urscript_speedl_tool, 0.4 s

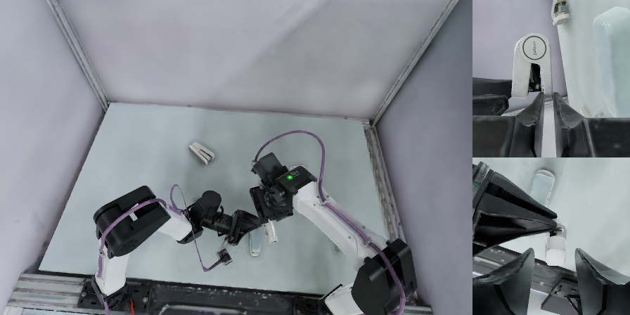R 115 797 303, -14 97 19, 95 7 31, 43. L 95 843 304, 95 20 -25, -16 97 18, 8. Camera 938, 2 84 54, 100 -2 0

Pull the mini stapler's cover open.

speedl(in_tool([-0.014, 0.004, 0.023, -0.02, -0.05, -0.01]), a=5) # right
rq_move(131) # right
speedl(in_tool([0.000, 0.000, 0.000, 0.00, 0.00, 0.00]), a=5) # left
rq_move(255) # left
